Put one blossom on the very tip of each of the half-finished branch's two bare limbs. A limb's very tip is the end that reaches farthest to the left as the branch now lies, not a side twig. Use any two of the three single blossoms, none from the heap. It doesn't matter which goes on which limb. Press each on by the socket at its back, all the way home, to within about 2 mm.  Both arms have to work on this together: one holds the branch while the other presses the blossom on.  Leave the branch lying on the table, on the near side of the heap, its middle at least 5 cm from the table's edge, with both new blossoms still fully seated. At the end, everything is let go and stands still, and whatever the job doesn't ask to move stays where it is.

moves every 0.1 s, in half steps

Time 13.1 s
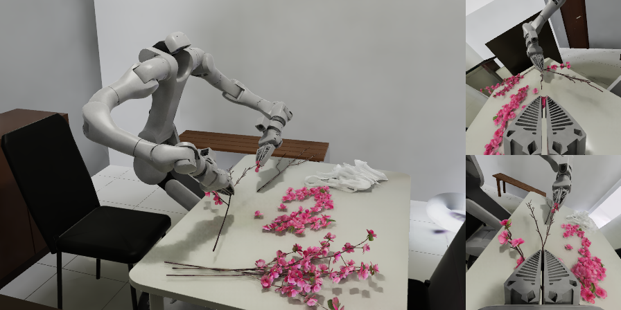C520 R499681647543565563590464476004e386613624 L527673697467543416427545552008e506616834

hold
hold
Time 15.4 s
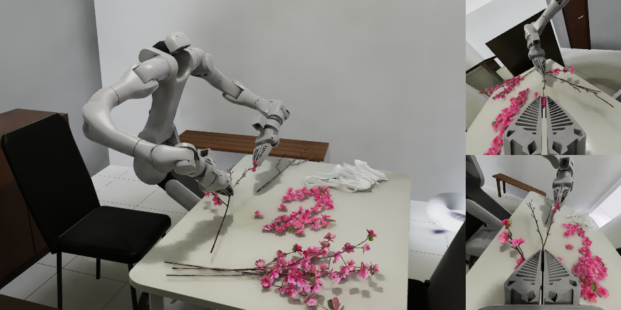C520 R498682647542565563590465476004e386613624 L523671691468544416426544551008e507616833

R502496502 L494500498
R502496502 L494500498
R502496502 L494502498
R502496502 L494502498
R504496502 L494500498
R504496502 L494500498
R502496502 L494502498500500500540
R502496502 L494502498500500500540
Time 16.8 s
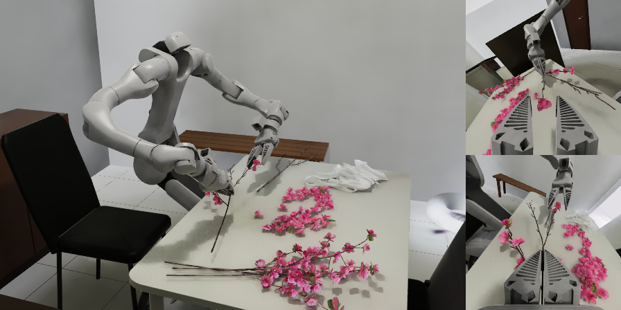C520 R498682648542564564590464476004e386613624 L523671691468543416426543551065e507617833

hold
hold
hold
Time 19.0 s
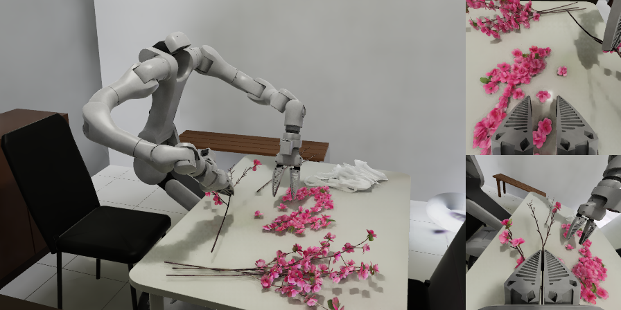C520 R498681648543564564590464476004e386613624 L549692662486591460406501534065e536602772

L502494492
hold
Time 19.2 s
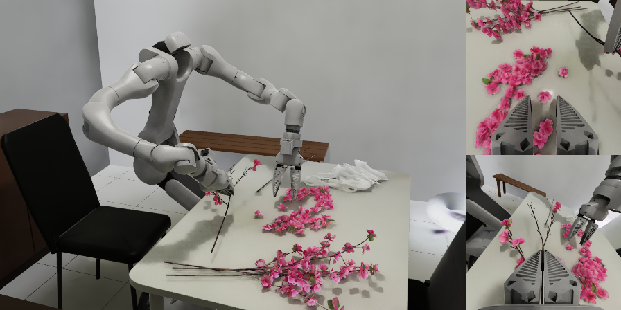C520 R498681648543564564590464476004e386613624 L549692661487591461406501534065e536601771

hold
hold
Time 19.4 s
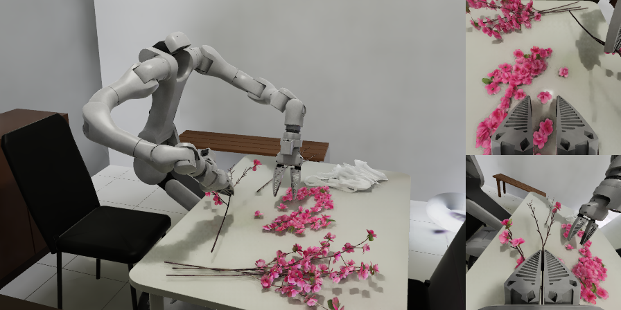C520 R498681648543564564590464476004e386613624 L549692661487591461406501533065e536601771

hold
hold
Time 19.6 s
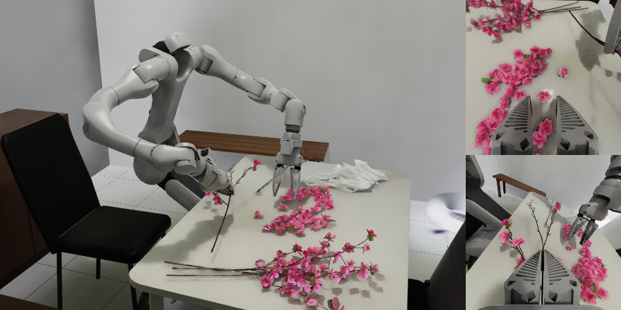C520 R498681648543564564590464476004e386613624 L549692661487591461406500533065e536601771

hold
L498516498500500500483
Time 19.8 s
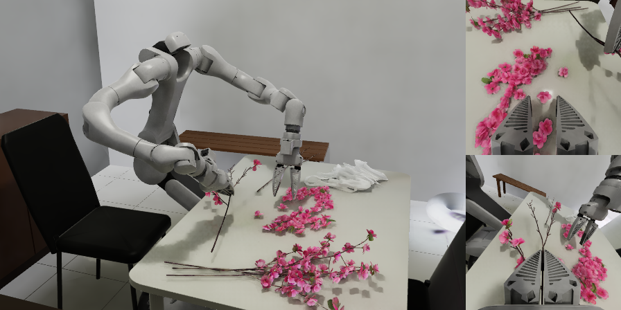C520 R498681648543564564590464476004e386613624 L549692661487591461406500533065e536601771

L496530496500500500483
L496528496500500502492
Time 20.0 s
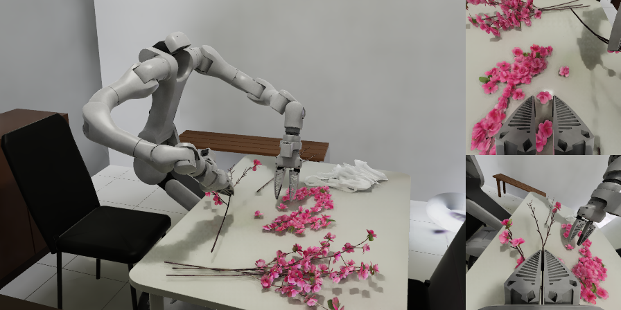C520 R498681648543564564590464476004e386613624 L549695661487591461405500533046e535603770

L496524494
L498524494
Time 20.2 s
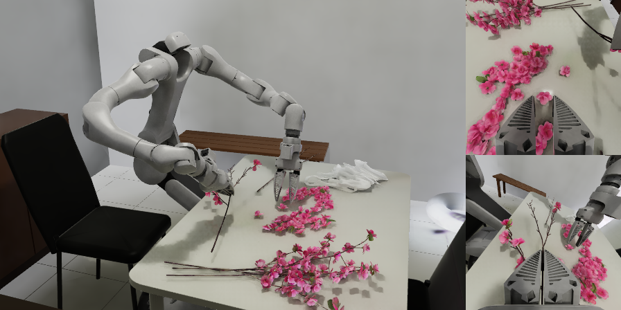C520 R498681648543564564590464476004e386613624 L548696660486591461405500532046e535603770

L496524494
L498516496
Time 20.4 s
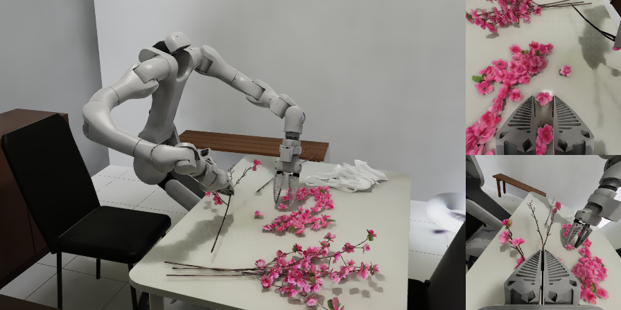C520 R498681648543564564590464476004e386613624 L548698660486591461405499532046e534604769

L500512496e502496500
L500514496e502496500
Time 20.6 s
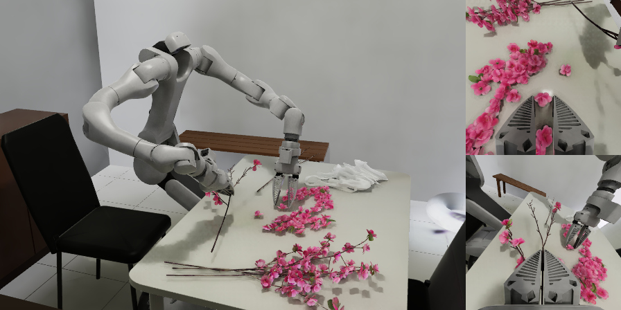C520 R498681648543564564590464476004e386613624 L547700660486591461405499533046e534604768

L502510496
L502510496
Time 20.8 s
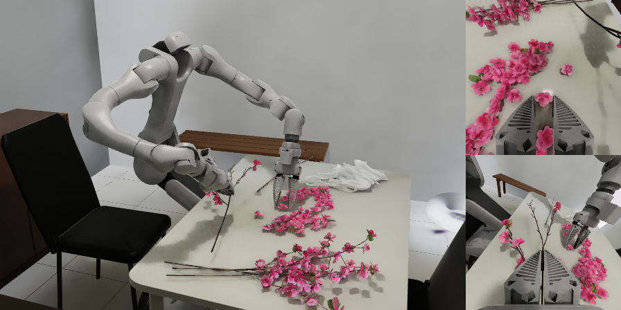C520 R498682648543564564590464476004e386613624 L548701659486591461405500532046e534604768

L498512496
L498510496
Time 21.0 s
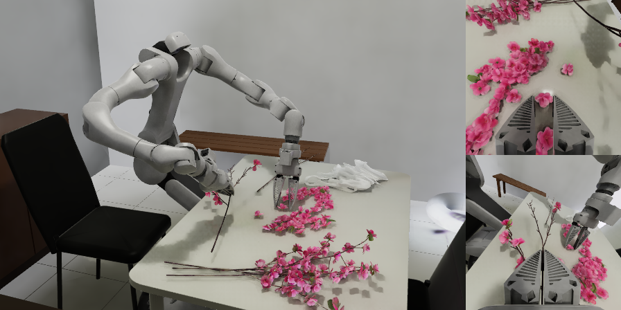C520 R498682648543564564590464476004e386613624 L548702659486591461405500532046e534604768

L498506498
hold
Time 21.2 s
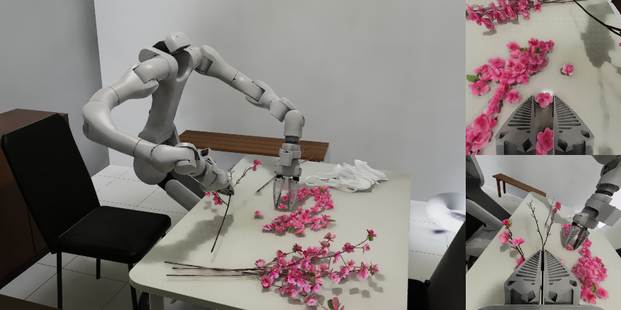C520 R498682648543564564590464476004e386613624 L548702659486591461405500532046e534604768

hold
hold
L500502498498500500460
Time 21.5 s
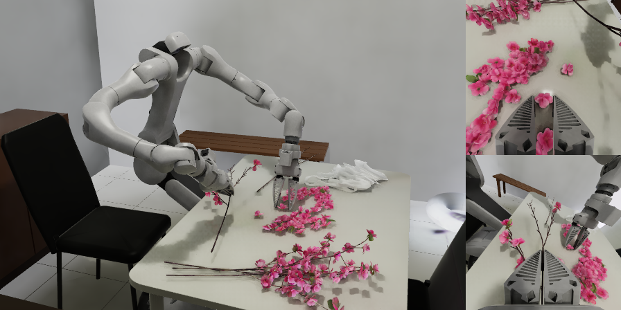C520 R498682648543564564590464476004e386613624 L548702659486591461405500533037e534605768

L500500498498500498460
L500498500500500500472
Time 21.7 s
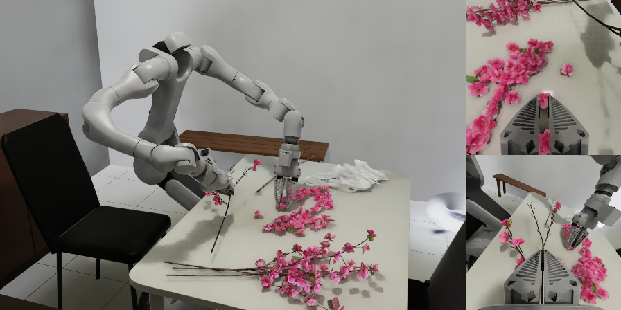C520 R498682648543564564590464476004e386613624 L547702659486591460406500533022e534605768

L502500500500500500478
L502500500500500500479
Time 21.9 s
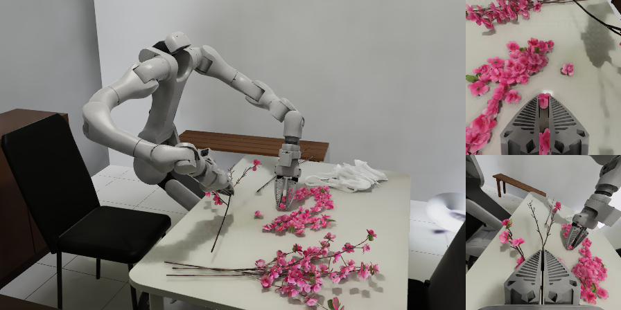C520 R498682648543564564590464476004e386613624 L548703659486591461405500533022e534605768

L500498500500500500478
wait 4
R500498496500502498497 L502484504
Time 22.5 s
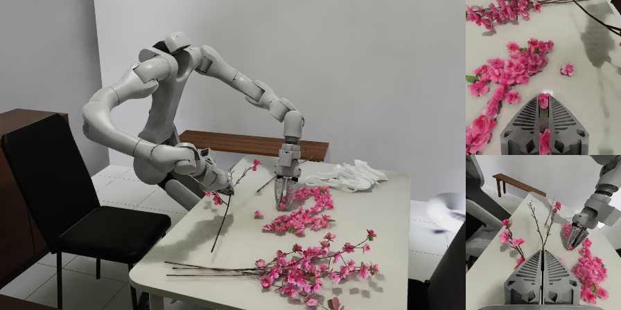C520 R498682648543564564590464476004e386613624 L547702659486591461406500533022e534605768

R500496492500502494497 L504468508
R503492484500502490497 L506446538494500502490
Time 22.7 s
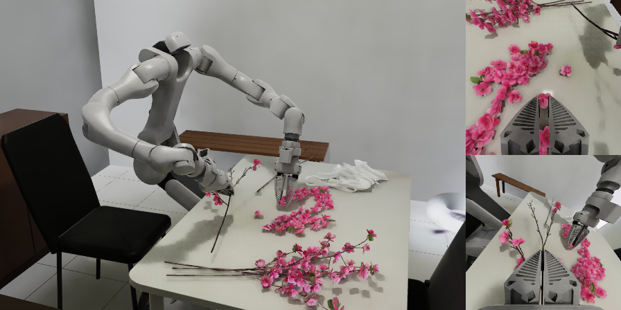C520 R498681647544563563589462476004e385614624 L548698660486590459406500533022e535604771

R505492476500502488497 L507432564486500505490
R509490472501504486497 L508442594476500511490
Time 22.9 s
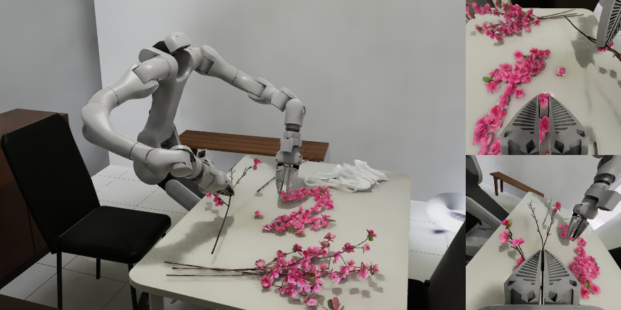C520 R499681645547562563588459475004e385615625 L548691664485588455406501533022e536603779

R507490472501504486497e496500502 L504458608467500517490
R507490474501504486497e498498500 L495474620463502519490
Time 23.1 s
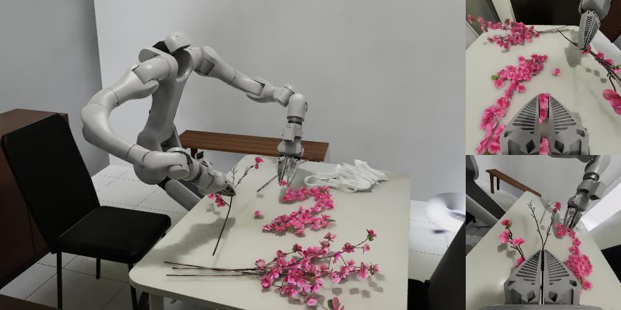C520 R500679641552559562584453474004e385616625 L550683675479579442406500534022e533607800

R501494476501502486497 L487482624463502519490
R503494476501502486497 L465486615465502519490
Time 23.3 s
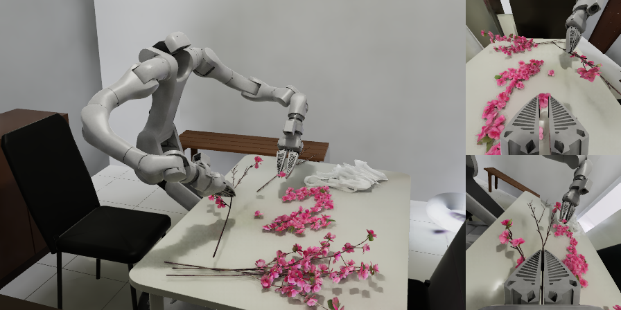C520 R500679639555556562582450473004e385616626 L549679686474568432406499534022e526608815

R507490474501504486497 L448488604467504519490e427494617
R509488474501504486497 L422488591467504519490e428486601
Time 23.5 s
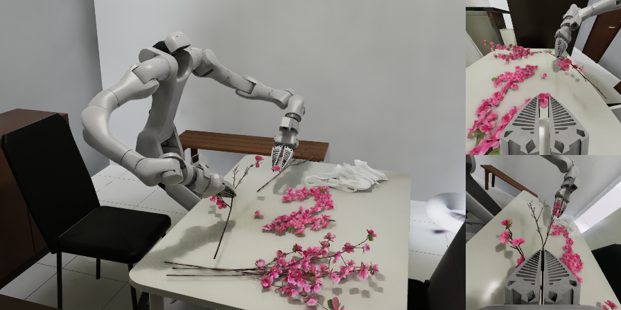C520 R501678637557554562580447473004e385617626 L544677693470560426407498536022e521608824

R507490474503502486497 L415482581467502515490
R507490472501502484497 L403484572469502515490
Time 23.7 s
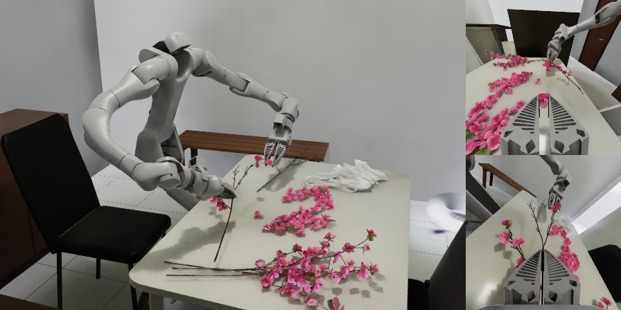C520 R501678634560551561577443472004e386620627 L535673701466546418407498537022e512606834

R511484470501504484497 L397484570469502517490
R509486476501504486497e510508498 L406488550471502517490
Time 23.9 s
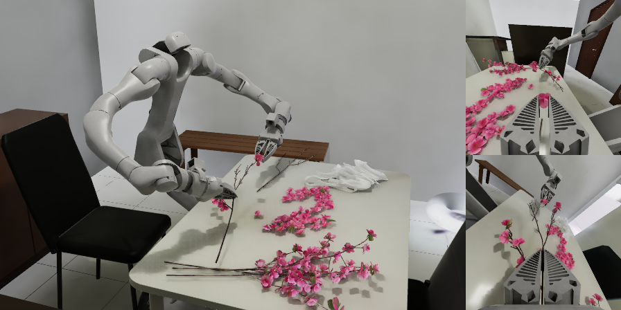C520 R502677632563548561574440471004e387621627 L527671706464538415408497538022e508605839

R507490480500502488497e510504498 L413492530475502515490
R502494488500500492497 L438498503486500509490e467520515
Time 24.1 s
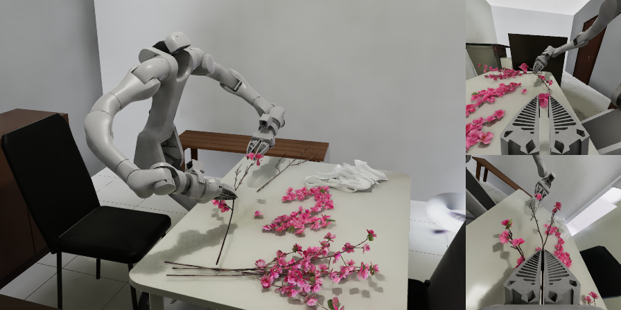C520 R502676630565545561571436471004e388622627 L518669709461527412408496540022e504606841

R506492490 L459502486494498504490e476520509
R506492496 L471508481
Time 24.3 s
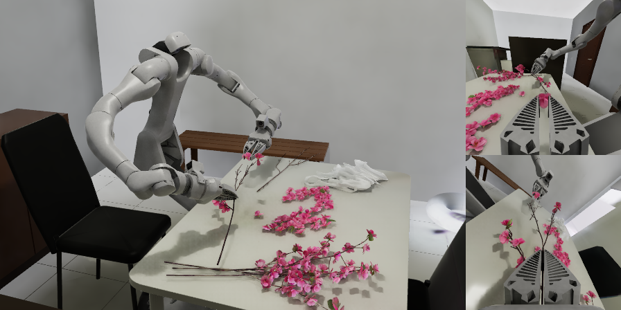C520 R502676629566545560571436471004e389622627 L514669708461525411408497539022e502607842

R502494498 L483510483
R502496500 L494506490
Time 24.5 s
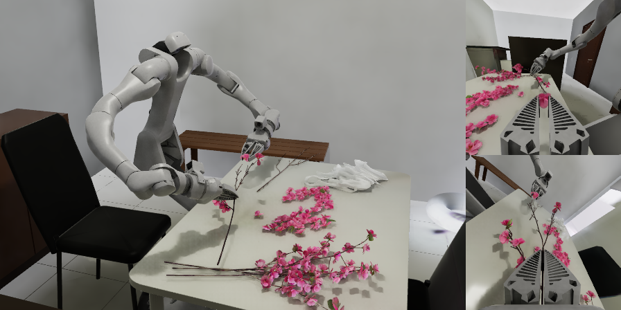C520 R503676629566545560570435471004e389622627 L513670706461525411408496539022e501608842

R502496500 L498504496
R500496500
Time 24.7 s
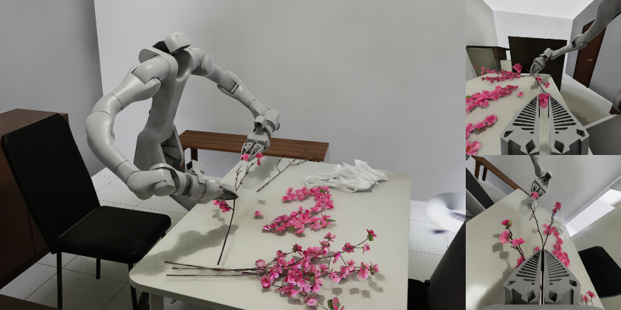C520 R503676629566544560570435470004e389622627 L513670706461525411408496539022e501608842

hold
hold
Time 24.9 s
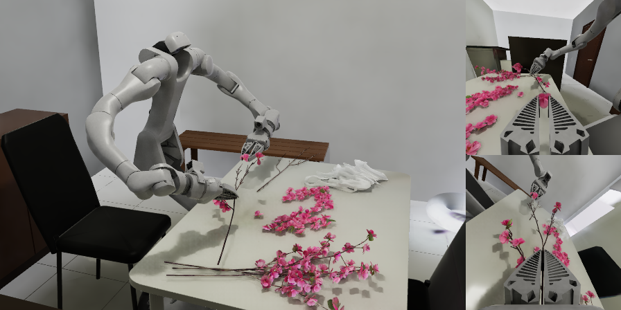C520 R503675629566544560570435470004e389622627 L513670706461525411408496539022e501608842

hold
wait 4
L496506492
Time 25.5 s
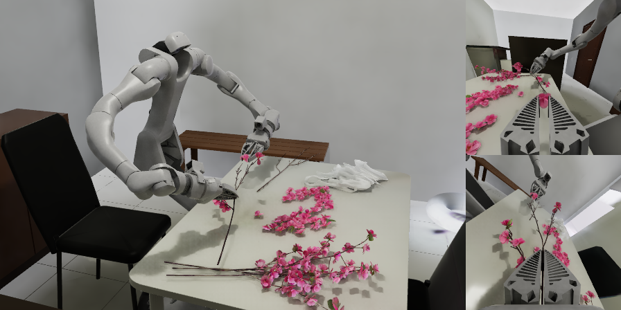C520 R503675629566544561570435470004e389622627 L513670706461525411408496539022e501609841

L491510484
L491506480
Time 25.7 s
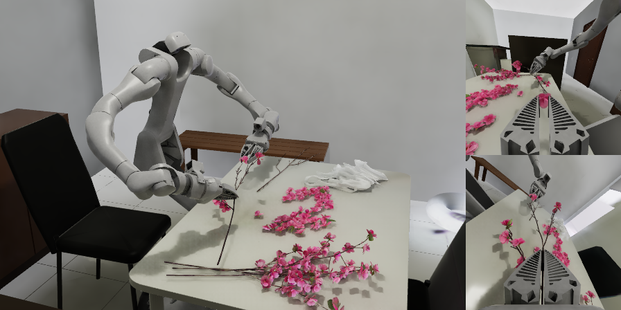C520 R503675629566544561570435470004e389622627 L512671704461525411408496539022e501610841

L491502480
L491500482
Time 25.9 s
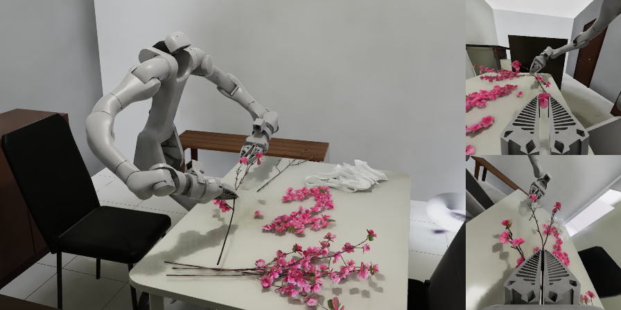C520 R503675629566544561570435470004e389622627 L511672702461525411408496539022e501611840

L493500484
L495500486
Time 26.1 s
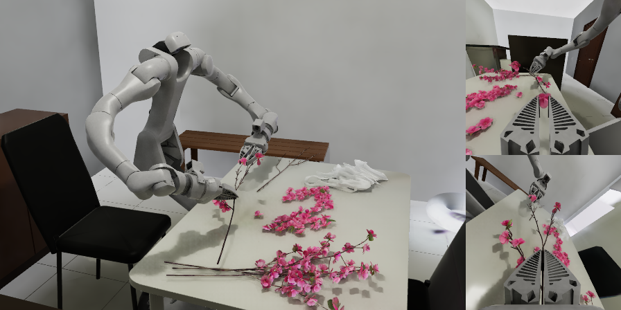C520 R502675629566544561570436470004e389622627 L510672701461525411408496539022e502612840

L496500492
L496500492
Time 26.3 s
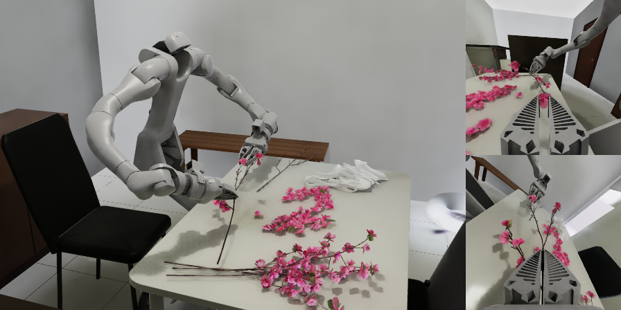C520 R503675629566544561570435470004e389622627 L510672700461525411408496539022e502613839

L494500490
L494500490
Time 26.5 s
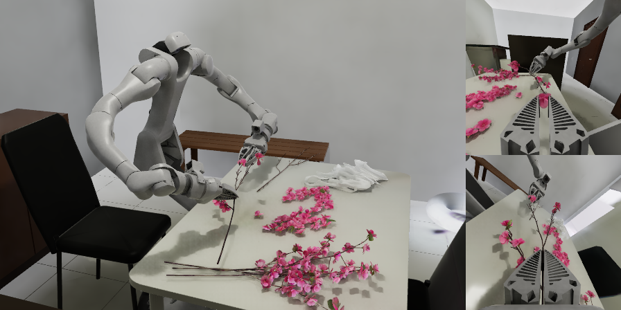C520 R503675629566544560570435470004e389622627 L510673699461526411408496539022e502613839

L494498490
L496496492
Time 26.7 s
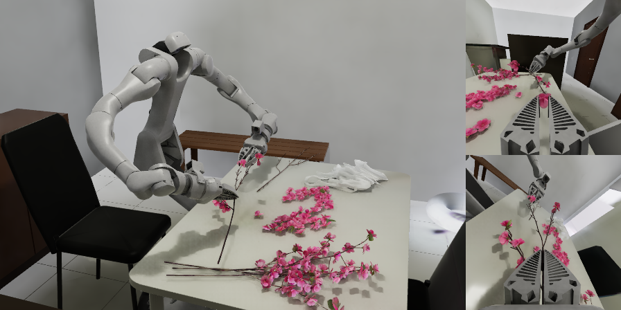C520 R503675629566544560570435470004e389622627 L510673699461526411408496539022e502613839

R500500504 L496494494
R500500506 L498494496
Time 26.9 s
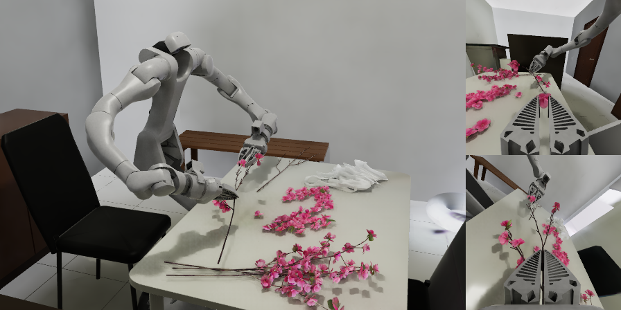C520 R503675628567544560570435470004e389622627 L510673699461526411408496539022e502613839

R500500506 L498494496
R500500506 L496494496
R502500506 L498494496
R502500506 L498494496
R502500506 L498494496
R500500506 L498494496
R500500506 L498494496
R502500506 L496494498
R502500506 L496494498
R502500506 L498494496
R500500506 L498494496498498500540
R500500506 L498494498498498500540
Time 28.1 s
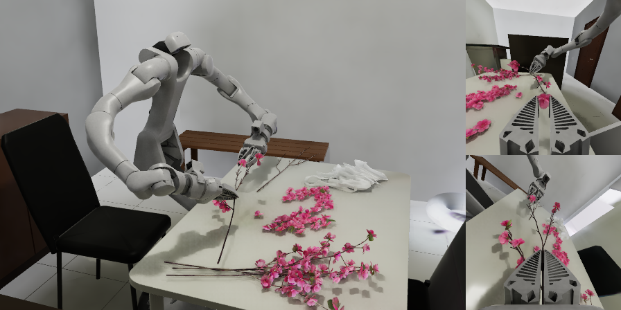C520 R503675629566544560570435470004e389622627 L509673698462526411408496538040e502613839

R502500506 L496494498498500500539
R500502504 L500496500498500500513
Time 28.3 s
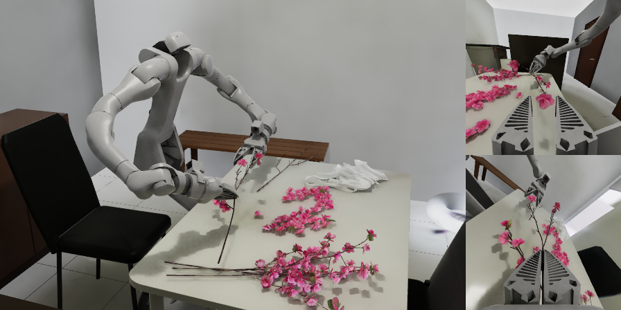C520 R503675629566544560570435470004e389622627 L509673698462526411408496538061e501613839

R500502504 L498496500498500500505
hold
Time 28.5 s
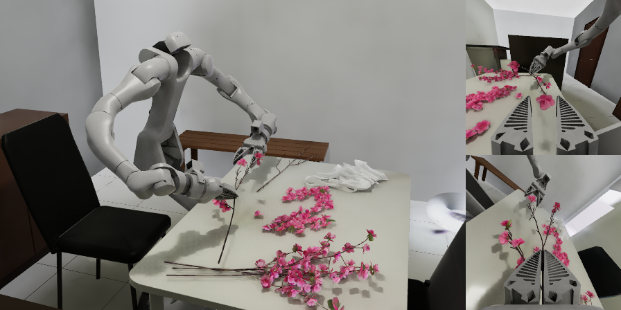C520 R503675629566544561570435470004e389622627 L509672698462525411408496538065e501613839

hold
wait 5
L506496510
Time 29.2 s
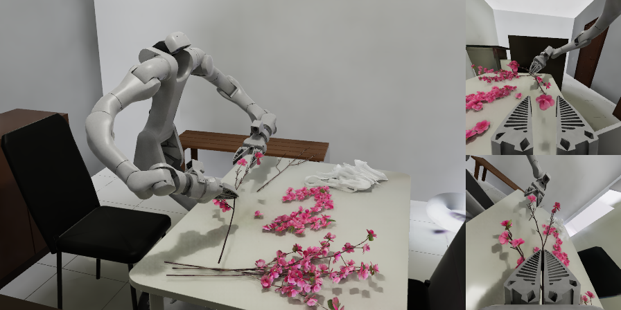C520 R503675629566544561570435470004e389622627 L509672698462525411408496538065e501613839

L509494518
L518496545
